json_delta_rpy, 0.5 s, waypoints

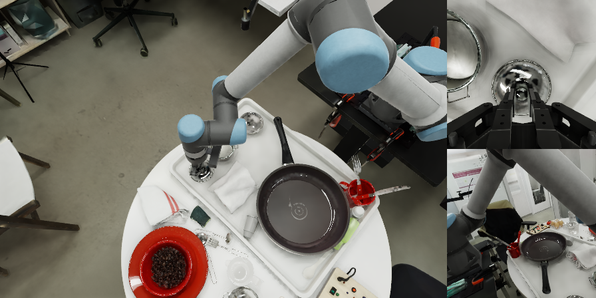R 599 -323 45, -1 0 -100, 81 58 0, 16. Camera 795 44 1017, -28 -33 -90, -74 67 -1

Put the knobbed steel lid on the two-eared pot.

{"arm": {"position": {"x": 0.0, "y": 0.0, "z": 55.0}, "rotation": {"roll": -0.1, "pitch": -0.3, "yaw": 0.0}, "grip": 0.00}}
